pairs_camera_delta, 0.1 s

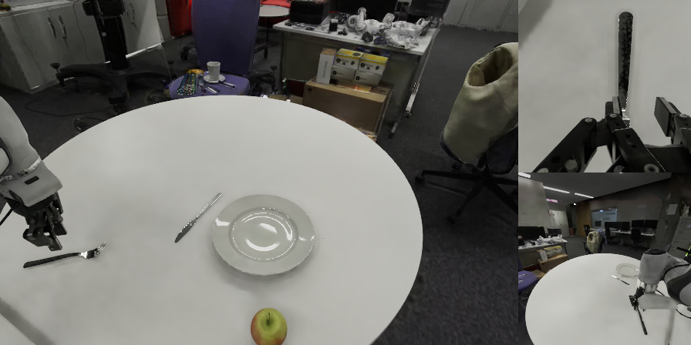R -453 149 674, -1 78 62, -23 -61 76, 40. Camera 610, 2 -78 -63

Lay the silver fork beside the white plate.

position x=-9 y=+12 z=-7 rotation rx=+0.3 ry=+1.1 rz=+1.0 grip=-1
